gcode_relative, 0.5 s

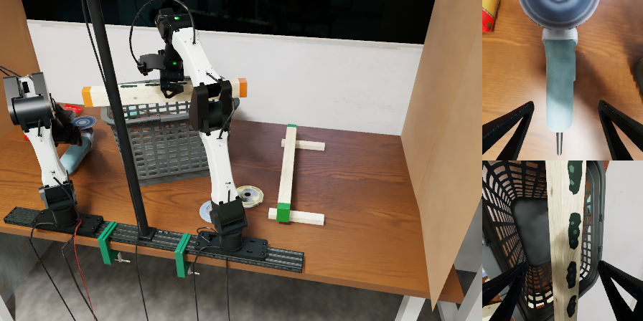R 331 18 354, 40 36 -84, 81 29 51, 97. L 300 402 105, 46 3 -88, 10 -99 2, 85. Camera -777 -413 853, 81 14 -56, 18 -98 1

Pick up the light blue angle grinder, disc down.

T1 G91 G1 X0.8 Y-0.1 Z0.3 A0.4 B-0.1 C-0.2 S98.6
T2 G91 G1 X0.0 Y0.0 Z0.0 A0.0 B0.0 C0.0 S85.5
